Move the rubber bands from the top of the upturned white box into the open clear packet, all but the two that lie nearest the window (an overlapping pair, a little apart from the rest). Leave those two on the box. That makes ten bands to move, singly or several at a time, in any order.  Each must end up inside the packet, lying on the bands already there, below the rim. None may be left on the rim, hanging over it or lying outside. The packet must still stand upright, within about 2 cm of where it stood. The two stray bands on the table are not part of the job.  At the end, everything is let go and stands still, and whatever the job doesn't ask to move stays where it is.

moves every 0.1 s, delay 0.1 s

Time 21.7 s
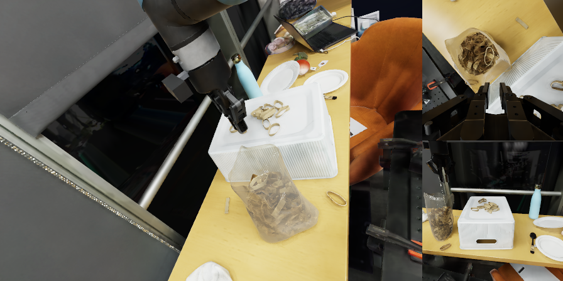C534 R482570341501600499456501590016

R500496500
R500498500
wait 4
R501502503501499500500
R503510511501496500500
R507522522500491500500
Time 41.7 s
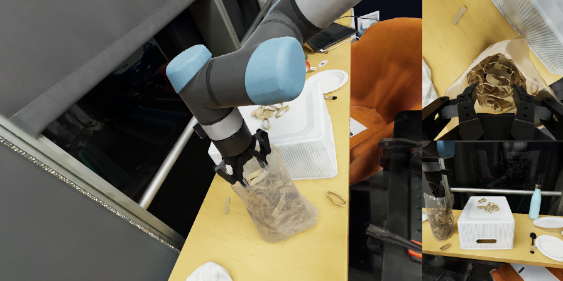C534 R478600328500600500587500548049

hold
hold
R500500500500500500514
R500500500500500500507
R500496500500500500507
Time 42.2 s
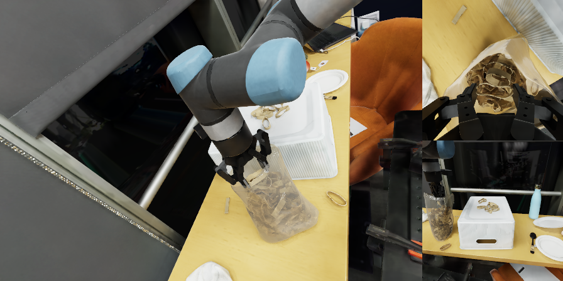C534 R478600328500600500587500548056

R500492500
R500477500
R499464501
R499453501
R499453501
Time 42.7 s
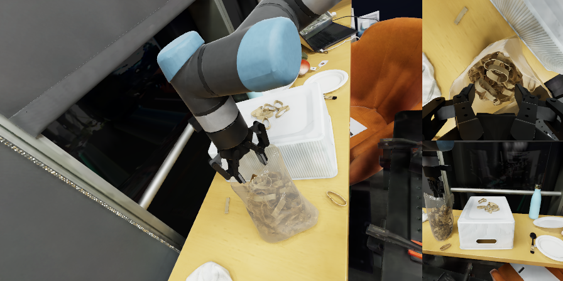C534 R478590328500600499587500548056

R501453508501508500481
R503454515501517500481
R507457528501524501481
R510459536500524501500
R508473527500515501500
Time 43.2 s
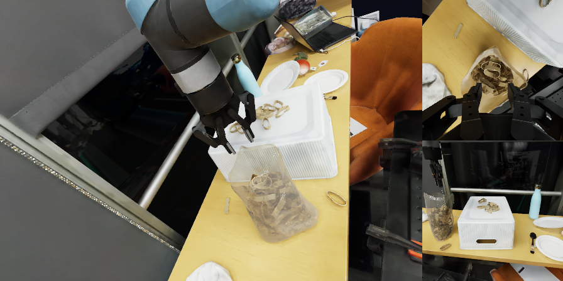C534 R481573337501600500597500526037

R503485512500506501500
R500497500
R500496500
R501497500
R500497500
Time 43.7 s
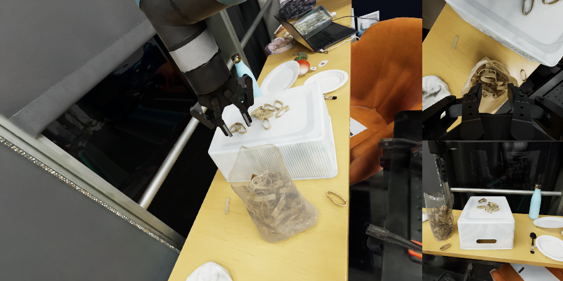C534 R481569340500600499598500521037

R500498500
hold
hold
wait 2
R503518528500502500500
R515561589500507500500
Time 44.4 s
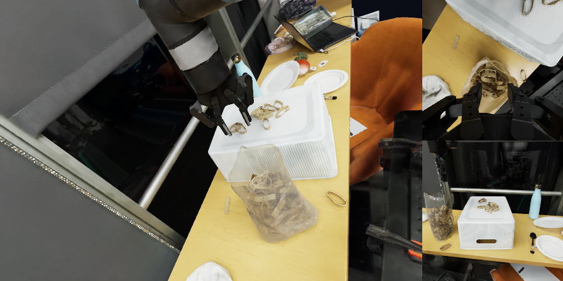C534 R481570341500600500598501521037

R515558583500507499500
R532579605500509499500
R535566582500507499500
R531556570500506500500
R511518519
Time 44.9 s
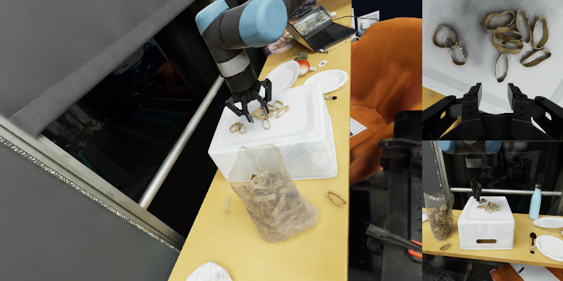C534 R493599383500600500600500509037

R500504500
R500504499
R500503499
R500503499
R500502499
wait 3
R500503500500503500500
R500504500500505500500
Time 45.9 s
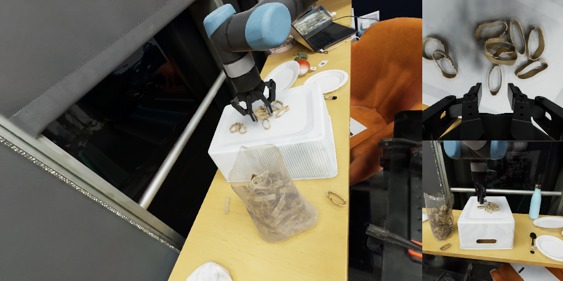C534 R493600383500600500600500508037

R500506500500504500500
R500506500
R500507500
R500506500
R500506500
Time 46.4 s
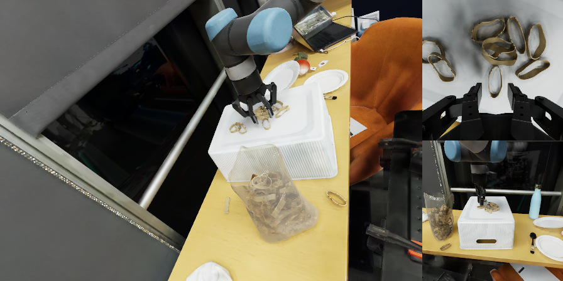C534 R493603383500600500600500504037

R500505500
R500505500
R500505500
R500504500
R500504500
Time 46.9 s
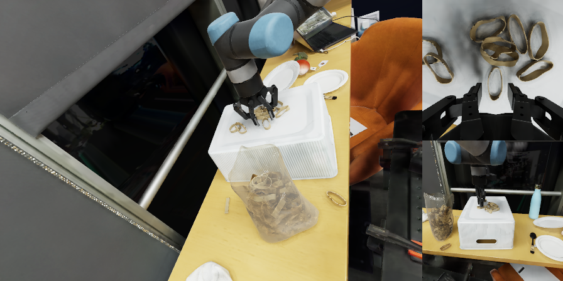C534 R493605383500600500600500504037

R500503500
R500504500
R500503501
R500503501
R500503500
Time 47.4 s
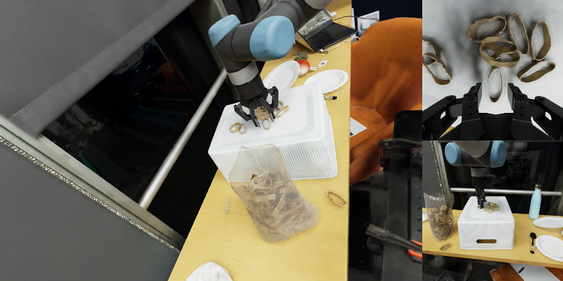C534 R493606383500600500600500504037

R500503500
R500503500
R500503501
R500503501
R500503501
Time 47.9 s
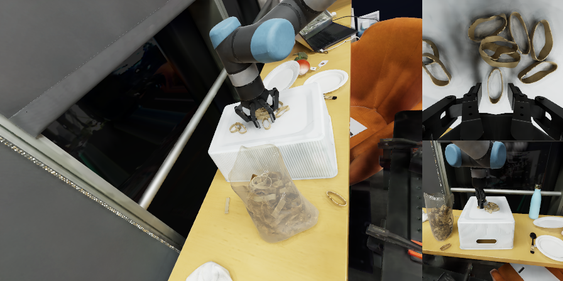C534 R493607383500600500600500504037

R500502500500500500463
R500501500500500500463
R500500500500500500463
R500500501500500500478
R500500501500500500478
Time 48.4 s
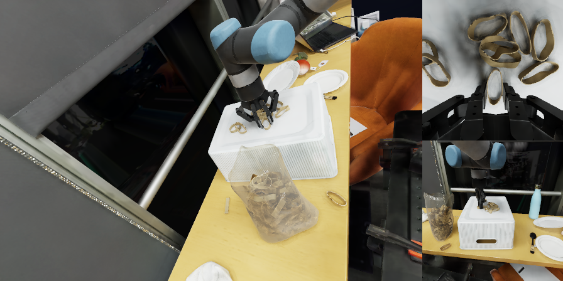C534 R493608383500600500600500504022

R500500500500500500478
R500489501
R500478501
R497469490499494501490
R494467479499488501490
R489465465499481502490
R487463459500478503490
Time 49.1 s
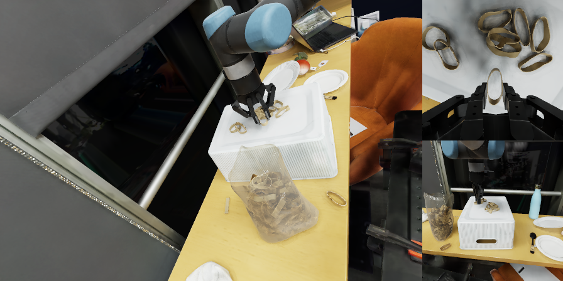C534 R492597376500600498599501516022

R486463454499476504490
R487464453499477504490
R487465452499477503490
R486464452499477503490
R486465452499476503490
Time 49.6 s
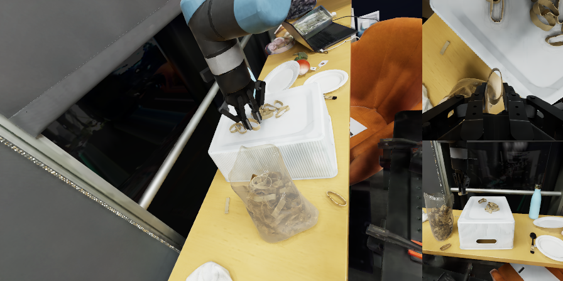C534 R486583355496600495586506551022

R486465453499477503490
R487465453499477504490
R486464452499477504490
R486464452499476504490
R486465452499476503490
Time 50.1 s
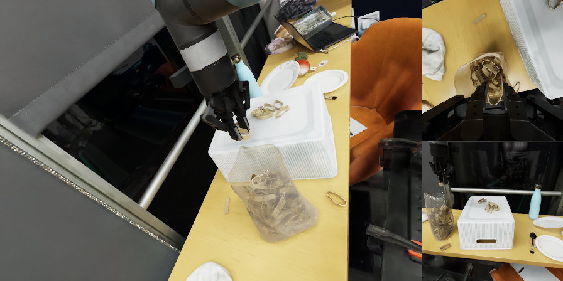C534 R480569334495599490562511578022

R491476470500485502490
R496486486500494502490
R500494499
R500495499
R500496500
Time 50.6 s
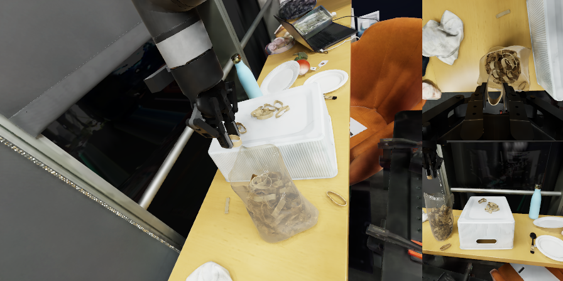C534 R478564326494599489551513585022

R500496500
R500497500
R500498500
hold
hold
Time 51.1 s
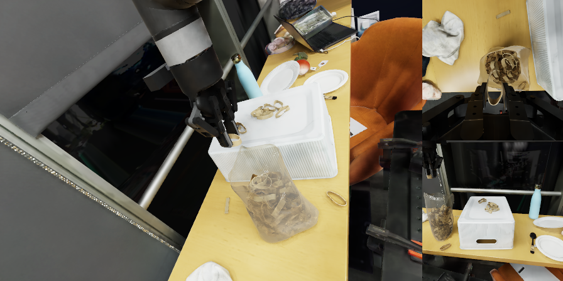C534 R478563326494599489551513585022

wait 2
R498511501
R494540501498500501490
R492576500495500503490
R494599495493500504490
R500596492493500503490
R504569491495500502490
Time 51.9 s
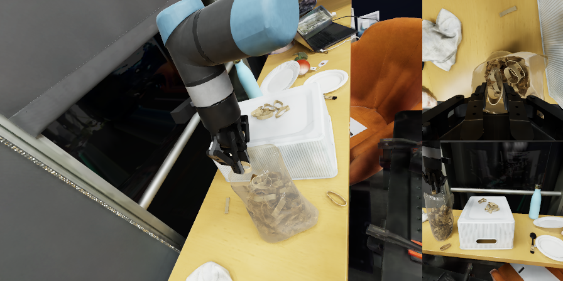C534 R476592325489598483550520584022

R504536495497500500490
R503512498
R502505499
R501505499
R501504499
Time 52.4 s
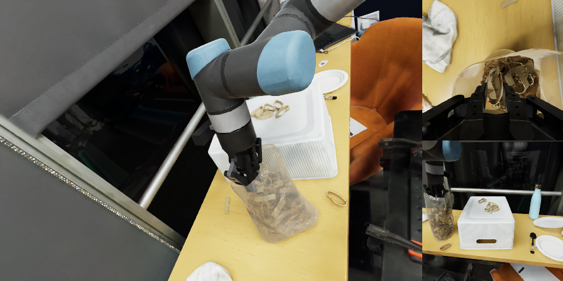C534 R476600324488597481550522584022

R501504499
R501503499
R501502500
hold
hold
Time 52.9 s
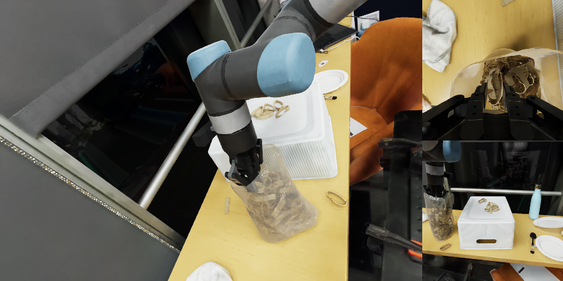C534 R477601324489597481550522583022

hold
R500501500500500500514
R500500500500500500507
R500496500500500500507
R500492500
R500475500
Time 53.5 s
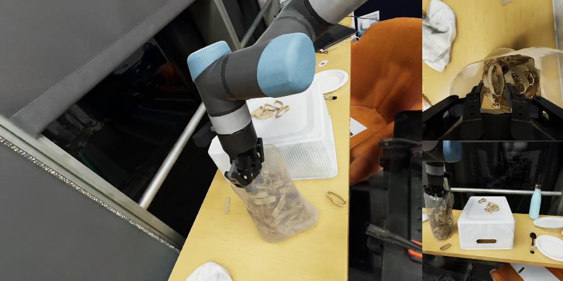C534 R477601323489597480551523583029

R499460501
R499449501
R498448501
R501450508503492501500
R502453516505484500500
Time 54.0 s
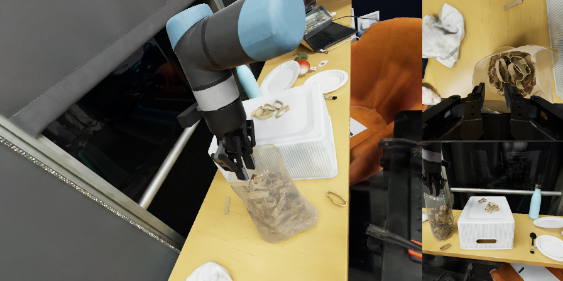C534 R477583324490598480549522584029

R505457529507478500515
R507459537508478500515
R505474528505486500515
R502488513502494500500
R499498501
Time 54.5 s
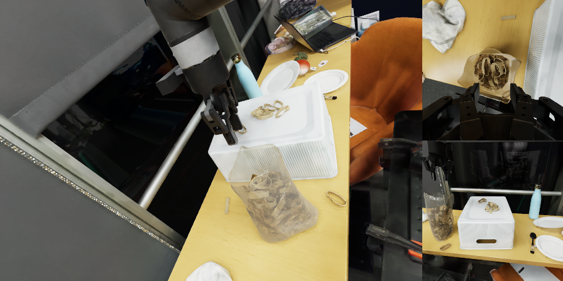C534 R479569335495599486526515596044

R499498501
R499498501
R499498501
R500498501
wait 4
R500501505501498500500
R499507519502495501500
R500517539503491501500
R502527559504488501500
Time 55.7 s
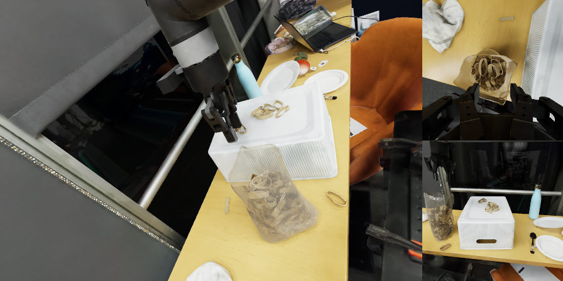C534 R479571341494599488521513597044

R506535574506485500500
R510540583506483499500
R516544587506481499500
R521545585505481498500
R524544579505482498500
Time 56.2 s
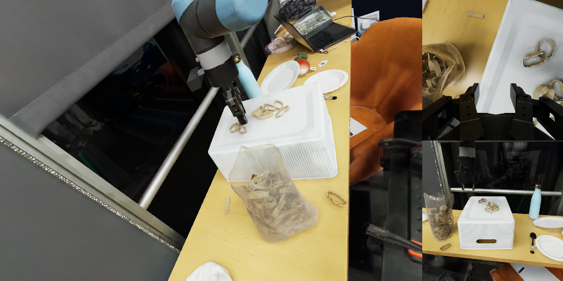C534 R484588377497600495494504600044

R524538568504485497500
R521531552503488498500
R515520533502493499500
R507511515501497499500
R502505504
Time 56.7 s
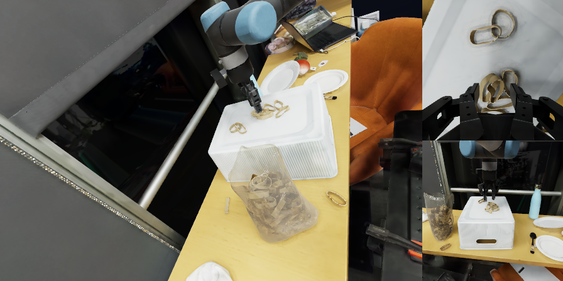C534 R491599398499600500478500598044

R500504500
R500503499
R500503499
R500502499
hold
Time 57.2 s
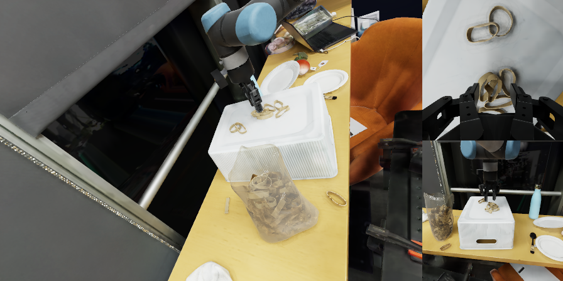C534 R491600398500600500478500598044

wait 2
R500501499500493500500
R500502499500487500500
R499503499500482500500
R499502499500482500500
R499503499500488500500
R500503499500495500500
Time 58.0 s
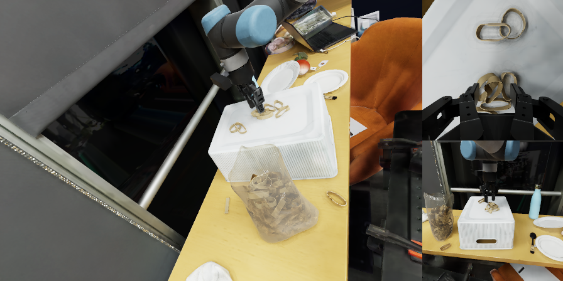C534 R491601398500600500457500590044

R500504499
R500504499
R500504499
R501503500
R501503500
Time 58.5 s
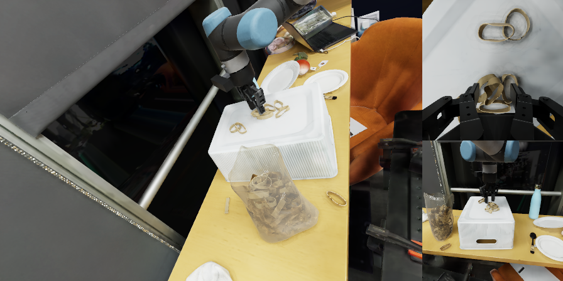C534 R491602398500600500457500590044

R500503500
R500504500
R500504500
R501504500
R501503499
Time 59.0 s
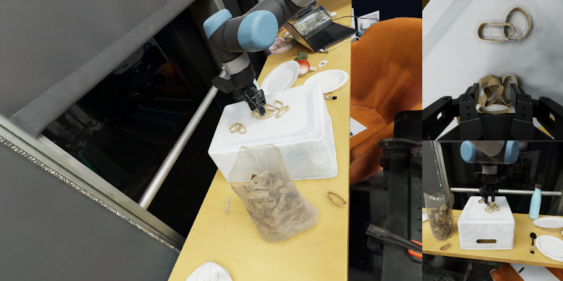C534 R491604398500600500457500590044

R501503499
R500502500500500500460
R500501500500500500460
R500501500500500500460
R500500500500500500471
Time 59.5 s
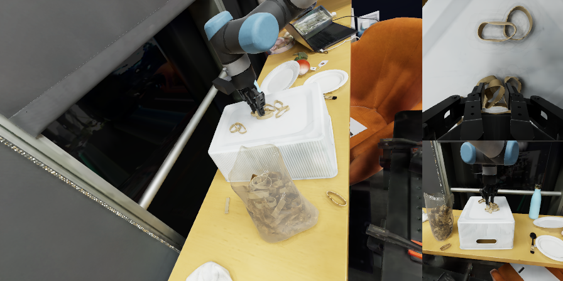C534 R491605398500600500457500590028

R500500500500500500472
R501500500500500500472
R501489500500500500472
R500478500
R498468487500505500490
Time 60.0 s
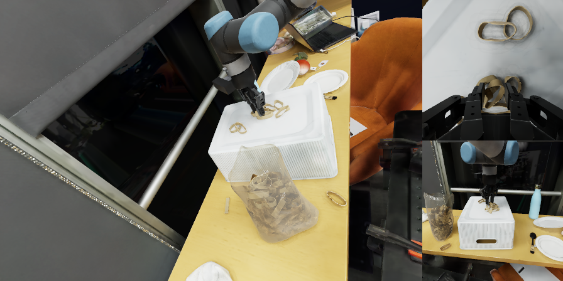C534 R491602397501600500457501590028

R495465475500510501490
R492461458500516501490
R490459451501518501490
R490460445501519500490
R490460445501519500490
